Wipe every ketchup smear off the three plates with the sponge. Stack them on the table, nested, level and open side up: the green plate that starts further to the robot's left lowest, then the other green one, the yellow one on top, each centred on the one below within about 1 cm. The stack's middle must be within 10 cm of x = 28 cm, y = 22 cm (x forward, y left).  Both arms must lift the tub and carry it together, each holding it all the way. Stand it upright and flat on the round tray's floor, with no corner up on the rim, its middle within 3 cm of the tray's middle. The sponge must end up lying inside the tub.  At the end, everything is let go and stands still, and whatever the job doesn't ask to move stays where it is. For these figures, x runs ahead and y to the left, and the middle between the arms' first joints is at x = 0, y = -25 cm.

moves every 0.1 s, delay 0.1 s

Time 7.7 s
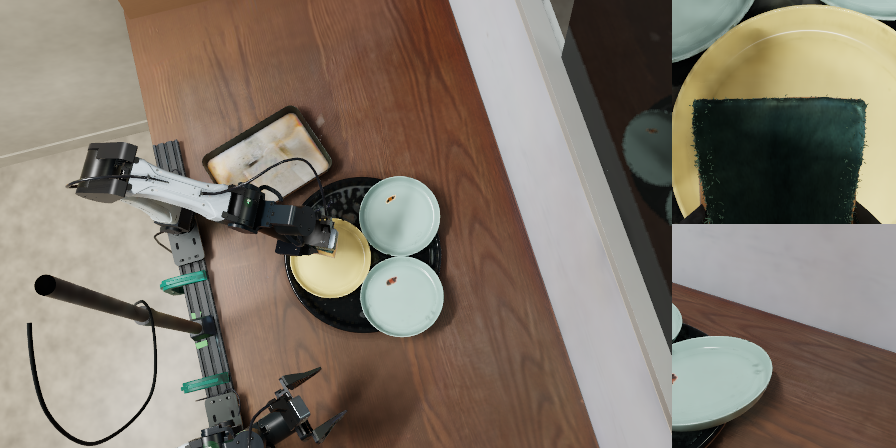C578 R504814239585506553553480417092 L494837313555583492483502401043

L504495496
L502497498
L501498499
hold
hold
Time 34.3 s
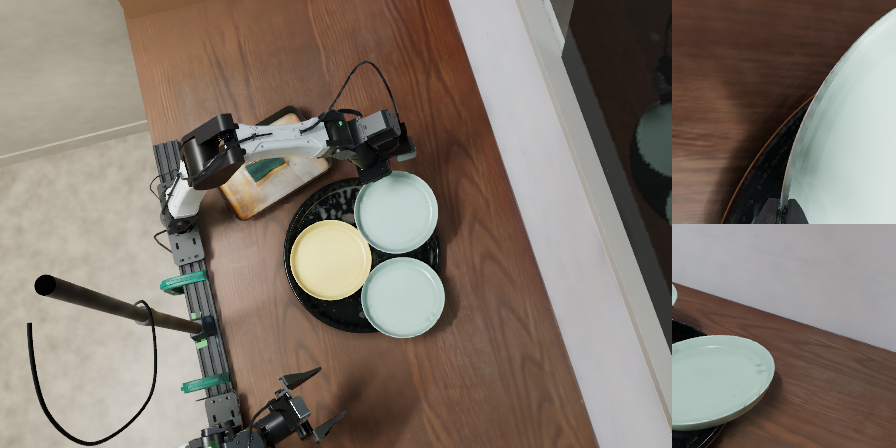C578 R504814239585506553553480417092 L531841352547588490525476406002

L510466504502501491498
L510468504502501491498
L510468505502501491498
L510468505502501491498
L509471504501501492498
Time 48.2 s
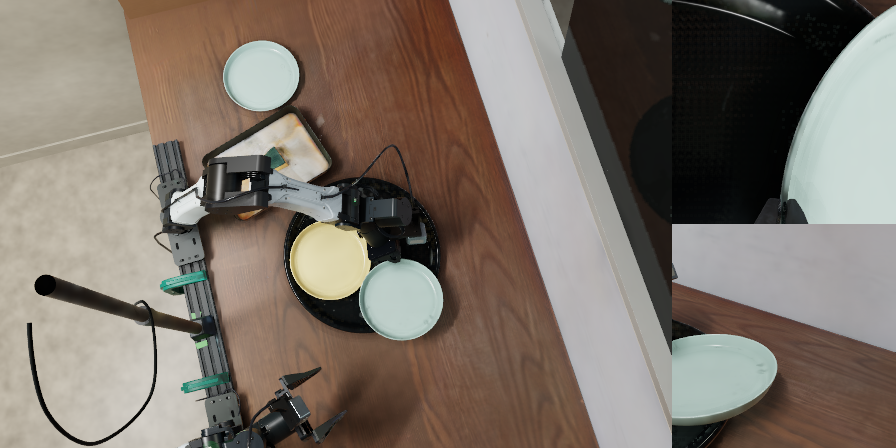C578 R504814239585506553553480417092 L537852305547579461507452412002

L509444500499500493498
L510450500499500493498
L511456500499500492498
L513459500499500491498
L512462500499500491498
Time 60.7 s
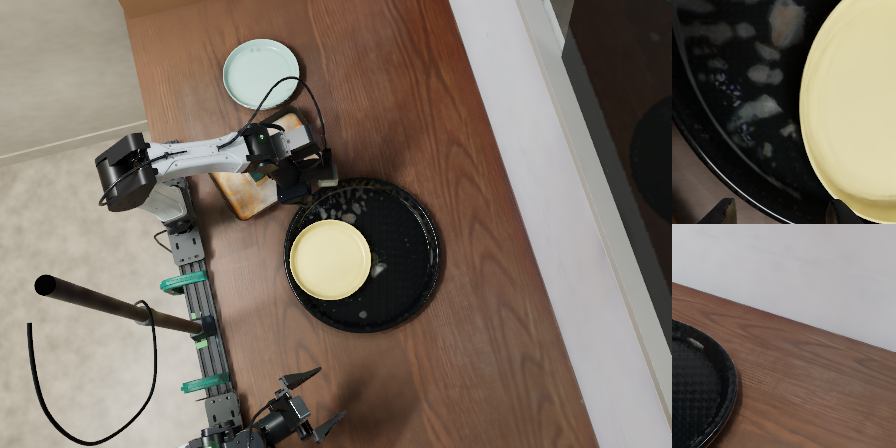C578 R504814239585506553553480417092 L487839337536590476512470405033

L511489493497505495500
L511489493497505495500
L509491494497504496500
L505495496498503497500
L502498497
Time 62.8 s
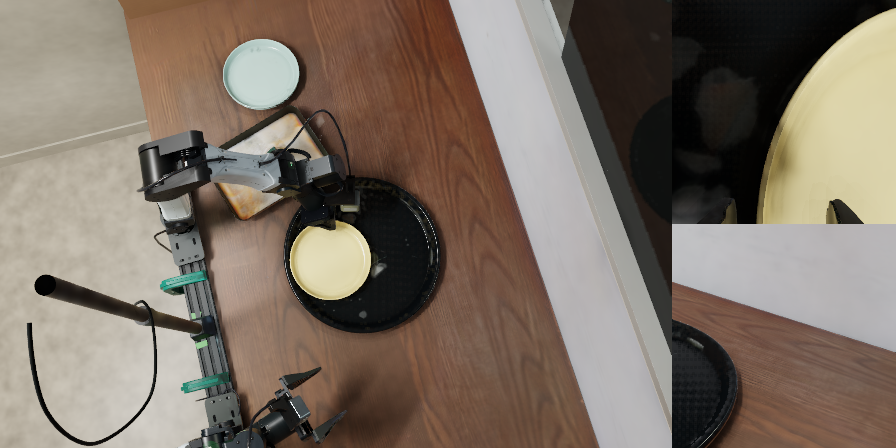C578 R504814239585506553553480417092 L500856327541586470502466406033

L491511503501497504500
L491510503501497504500
L492508503501497504500
L495505503501498502500
L497503502
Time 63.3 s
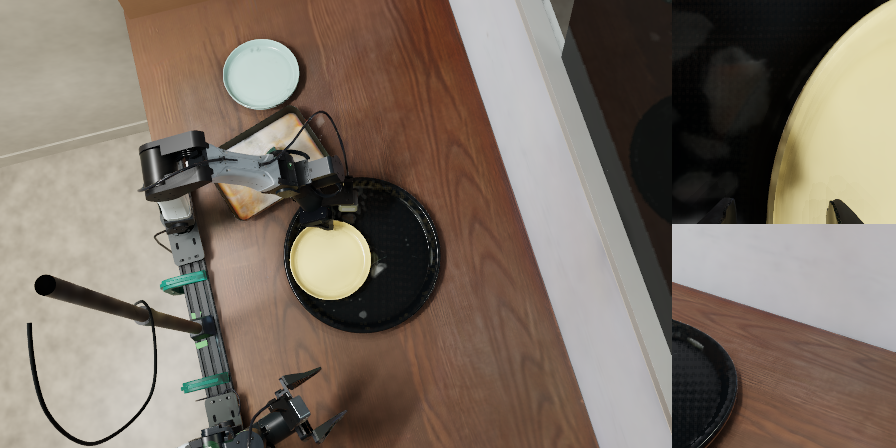C578 R504814239585506553553480417092 L498858328539588472505467406033

L499502501
hold
hold
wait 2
L500499500500500500466
L500500500500500500466
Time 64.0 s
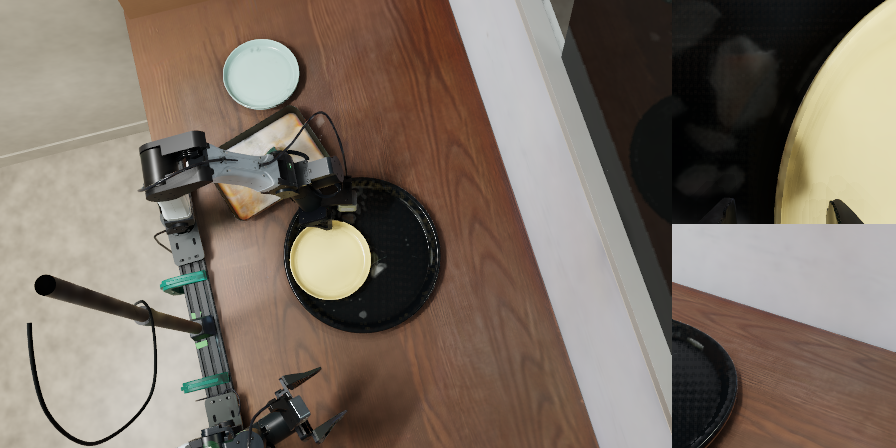C578 R504814239585506553553480417092 L498859328539588472506467406011

L500500500500500500489
hold
hold
hold
L509482501500501497498
L518464503501501494498
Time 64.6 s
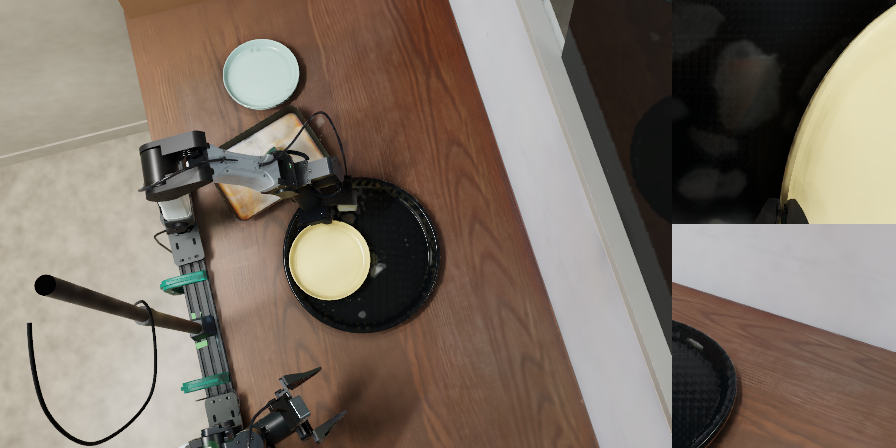C578 R504814239585506553553480417092 L498859328538588472507467406003

L518450503501501494498
L517440502501501493498
L511444501501501494498
L505453500500501496498
L505461500500501496498
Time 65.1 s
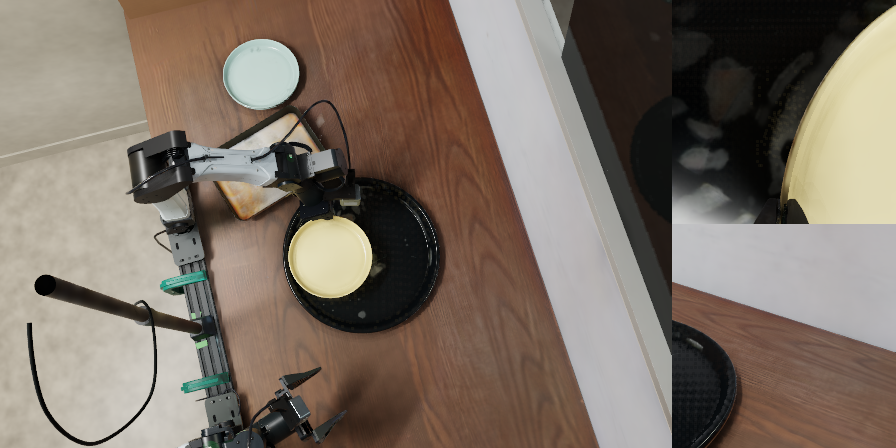C578 R504814239585506553553480417092 L498845328535589472508467406003

L508464500501501495498
L511470500501501494498
L510475501501501493498
L508480501501501494498
L507482501501501494498
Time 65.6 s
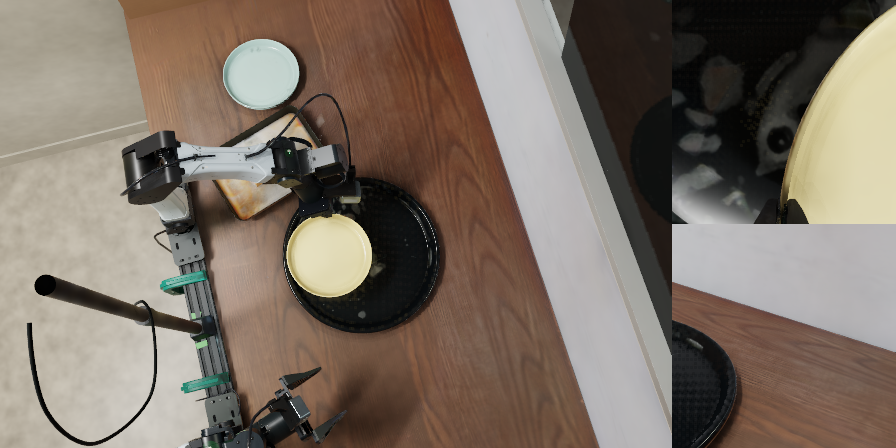C578 R504814239585506553553480417092 L498841328534590472508467406003

L507482501501501495498
L507482501501501495498
L507484500501501495498
L505490500500500496498
L502496500
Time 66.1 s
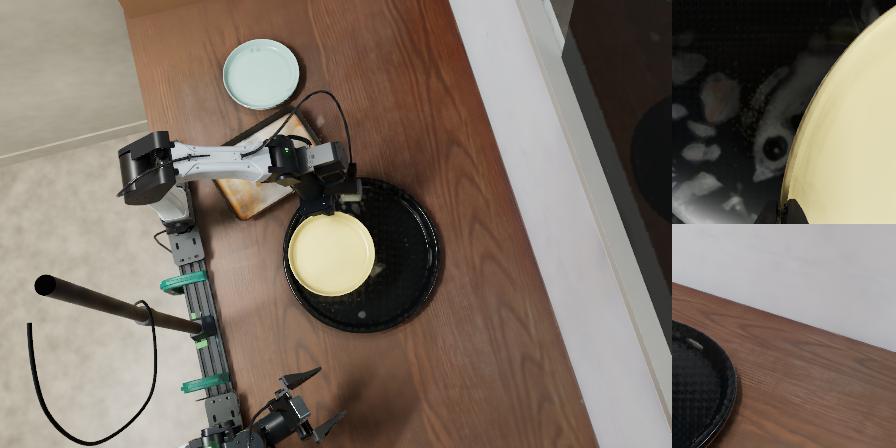C578 R504814239585506553553480417092 L500837329538588472506468406003

L501500500
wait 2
L494500510500498500498
L488499521500495500498
L476499541500491500498
L465502553499488502498
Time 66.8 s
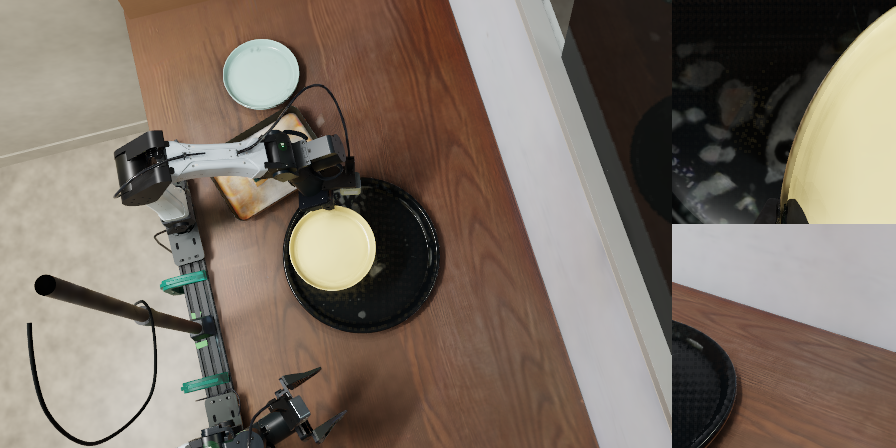C578 R504814239585506553553480417092 L498834335542587475511468406003

L456507560499487503498
L455508561499487503498
L454507560499488502498
L455506559499489501498
L457505559499489500498
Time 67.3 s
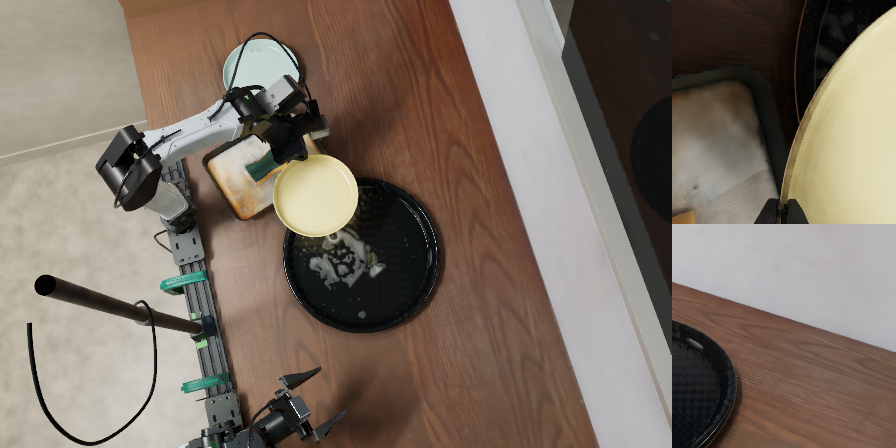C578 R504814239585506553553480417092 L483834361545588486533469411003

L460503561499489500498
L463503563499489500498
L463504564499489500498
L463504563499489500498
L463505563498488499498
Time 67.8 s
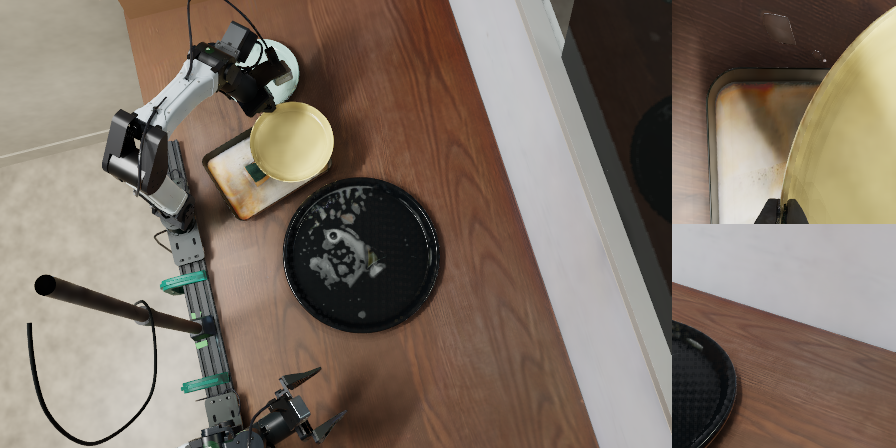C578 R504814239585506553553480417092 L463833393546589499554470421003

L463506563498488499498
L462507563497487499498
L463509561497487499498
L465511559497487499498
L469519551497488499498
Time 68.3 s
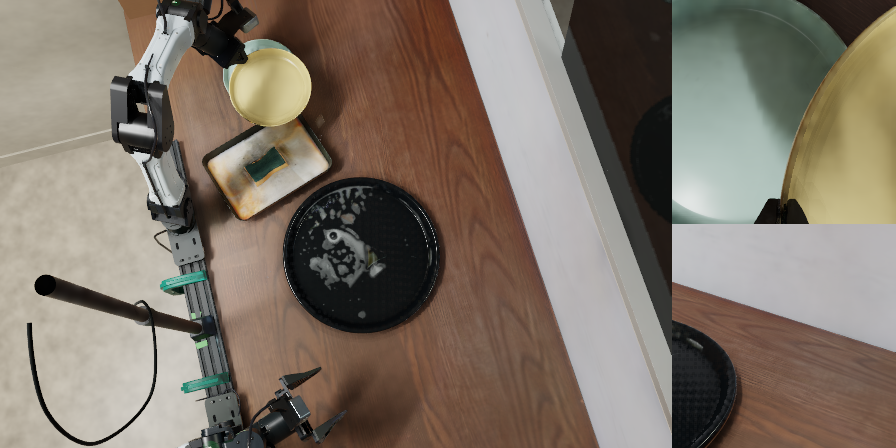C578 R504814239585506553553480417092 L447832421546588510569471434003

L473526544496489499498
L482543523494492499498
L488556509492495499498
L495557493490497499498
L497556483488498499498
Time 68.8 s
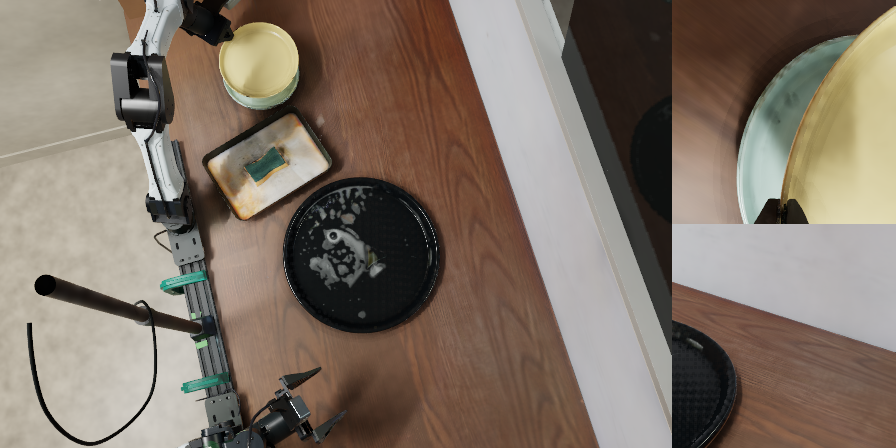C578 R504814239585506553553480417092 L440844434545588514574472439003

L498532490493498499498
L499509500498498499498
L499503501
L499503501
L499504500
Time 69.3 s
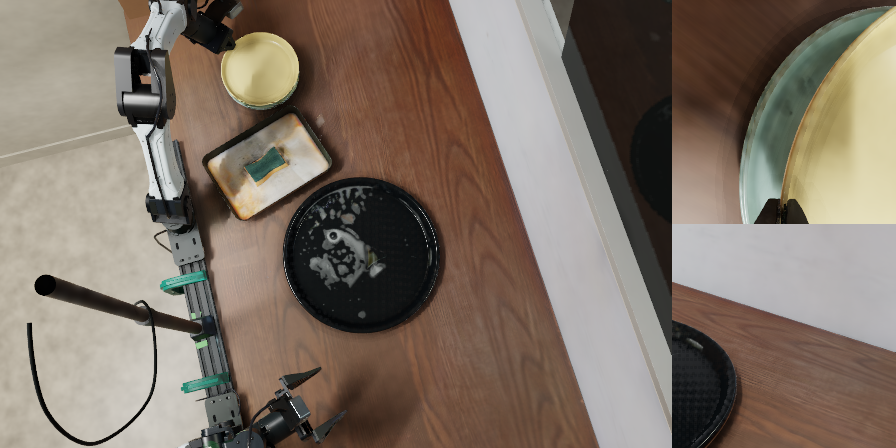C578 R504814239585506553553480417092 L440849433545589512574470440003

L499504500
L499504500
L499504500
L499504500
L499504500
L499504499
L499504499
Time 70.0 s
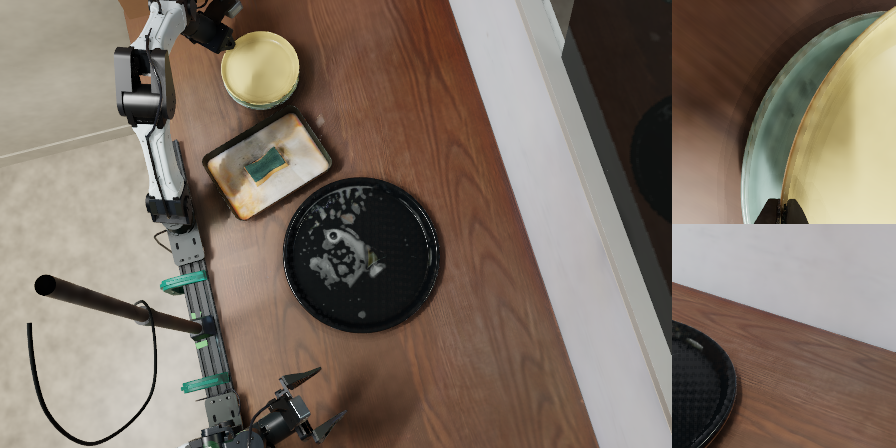C578 R504814239585506553553480417092 L440849433545588512575470441003

L500504499
L500504498
L500504499
L500502499
hold
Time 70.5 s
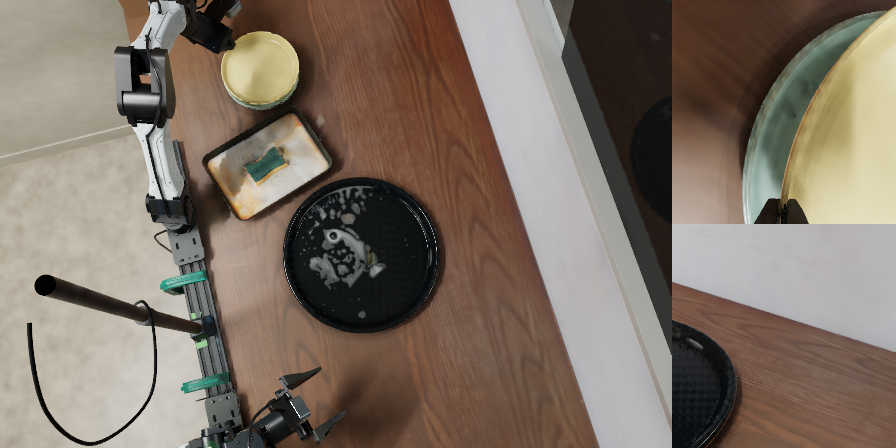C578 R504814239585506553553480417092 L440850433546588512575469442003

hold
hold
L498513494497500500498
L496526489494500500498
L497529488494500500498
L498526488495500501498
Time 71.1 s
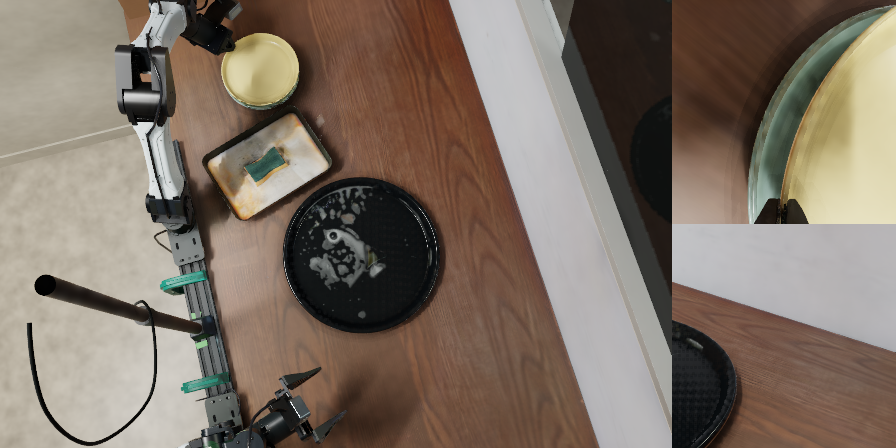C578 R504814239585506553553480417092 L439855432546588509575467443003

L500517492
L500514494
L501505499501501501498
L501497504503501501498
L501497502
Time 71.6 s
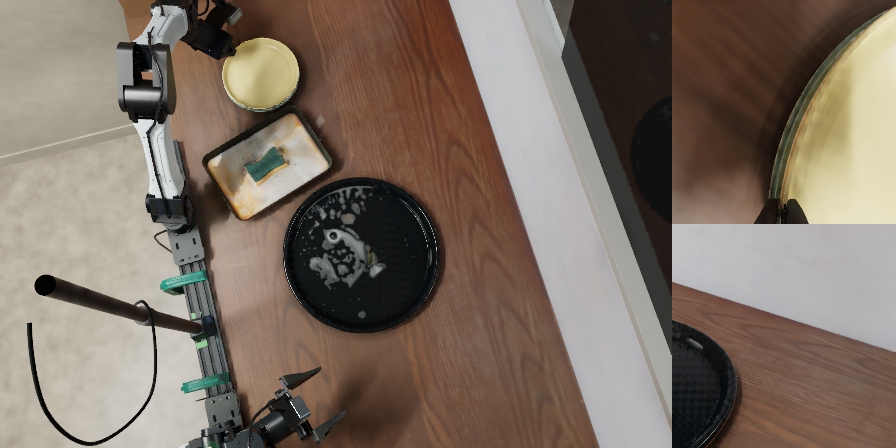C578 R504814239585506553553480417092 L439857433546588511575467443003

L500497501
L500497501
L500497501
L501497501
L501497501
L500497501
L500498501
L500498501
L500498501
L499498501
L499498501
L499498501
R500502513499500505495 L499498501500500500514
R501504526498500509495 L499498501500500500508
R504506544496502516486 L500498501500500500524
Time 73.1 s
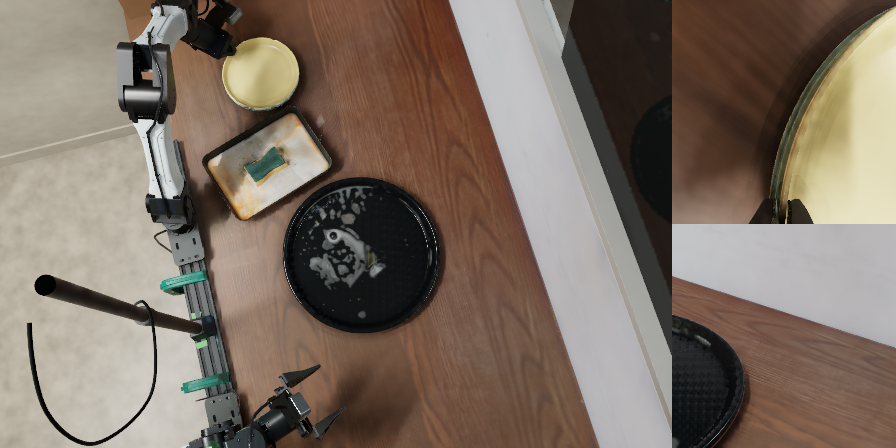C578 R502818245580512558559481422087 L439857433546588511575468443012

R509501551495508520489 L500497501501500500518
R512501558494512524484 L501475507504500500510
R515501559495515524489 L501453513507500500500
R511498563497515523485 L502440504504501500500
R506500567498513524490 L502438491501502500500
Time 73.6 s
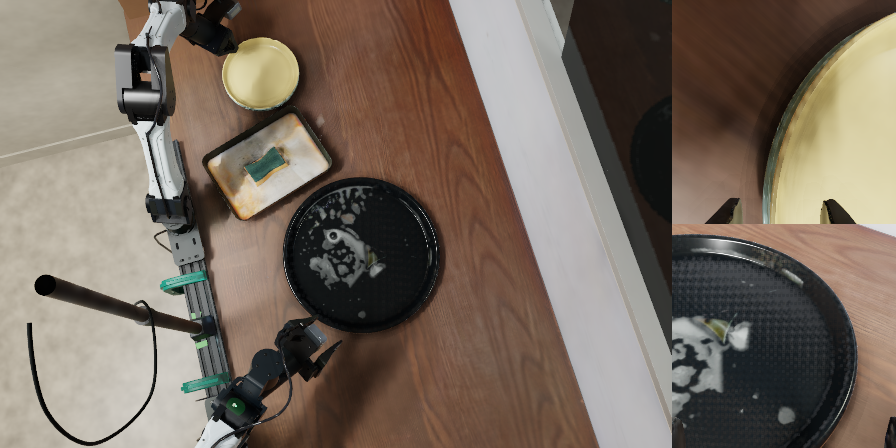C578 R502826273569550553565489425061 L439846435545588514576470442029

R497500571500511523489 L504458463502506500508
R492501575502510523493 L506476443505509500508
R483505575502508523493 L509494424506512500510
R477508575502507522500 L511506418506514500507
R469510575502506522500 L511516417505515500506
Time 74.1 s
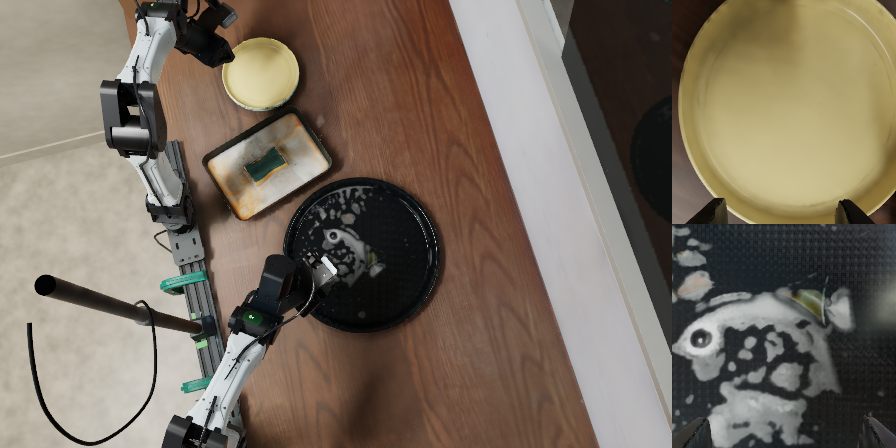C578 R497831300554573541562499422048 L440833416546587516571475434041

R463513575502505522500 L511520419505514500500
R460514572501505521500 L510521429504513499500
R458515570501504521500 L508522437503511499500
R462514562501504519500 L506520453501509499500
R465513555502504517500 L505517463500507499500
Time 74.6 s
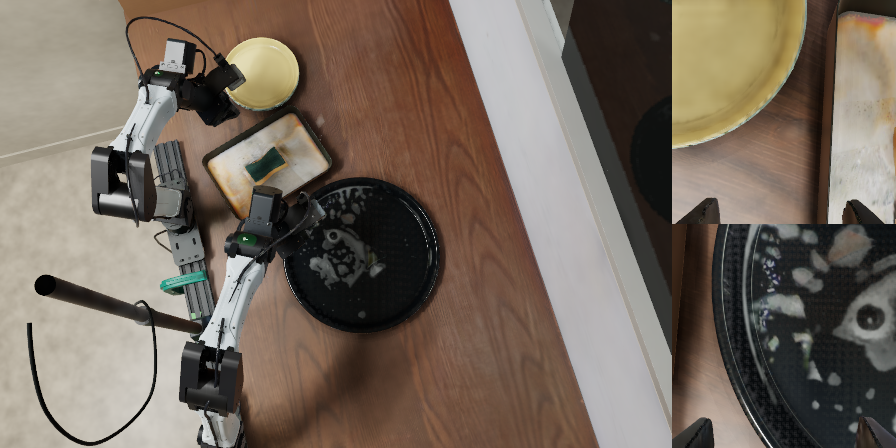C578 R481839330532589534558510419047 L444838385548586518558484420045

R473509541502503513500 L504513479499504499500
R478507532502503510500 L503510486497502499500
R486504519501502507500 L503509491496501500500
R492502511501502504500 L503509492496501500500
R495502505 L502509492496501500500
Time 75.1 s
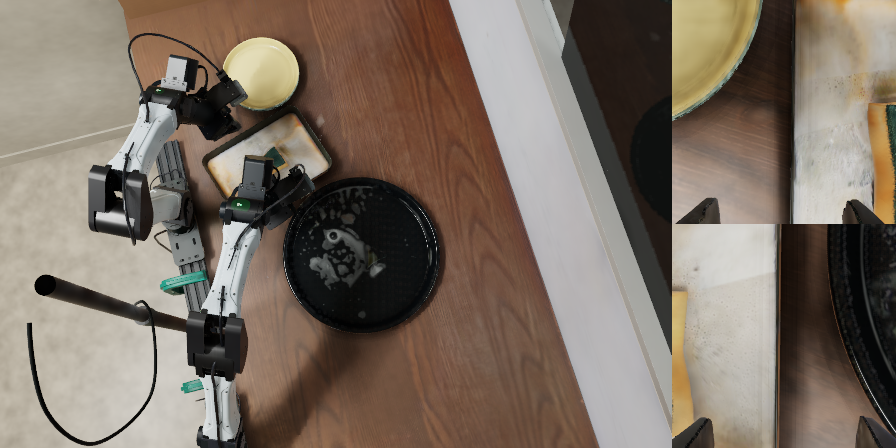C578 R474842341522591534555517418047 L444839382549585518555486418045

R496501504 L501509493496501500500
R496502504 L501508494496500500500
R496502504 L501506496
R497502503 L501504497
R498502502 L501502499
